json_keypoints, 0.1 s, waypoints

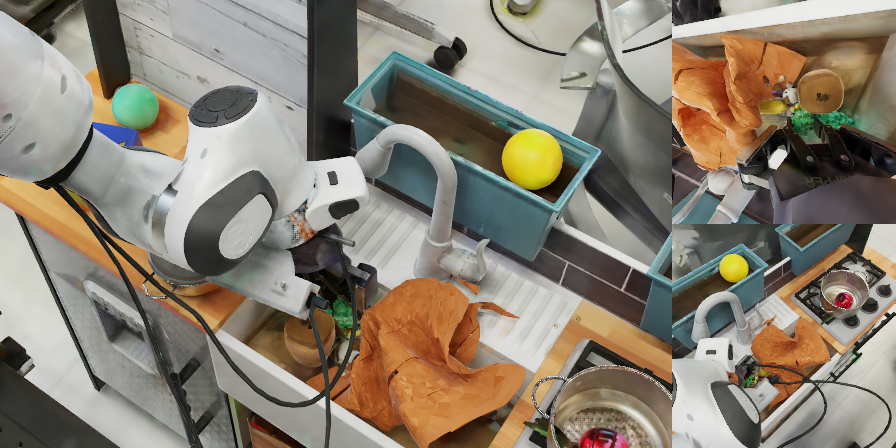R 665 -53 -41, 15 -33 -93, -4 94 -34, 42. Camera 179 -400 941, 47 35 -81, 60 -80 0
{"arm": {"points": [647.8, -13.2, 71.2, 666.6, -81.8, -30.3, 664.1, -23.7, -51.2]}}

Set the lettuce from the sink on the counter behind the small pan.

{"arm": {"points": [640.5, -1.3, 133.8, 658.7, -49.4, 24.8, 657.8, -29.1, 17.8]}}
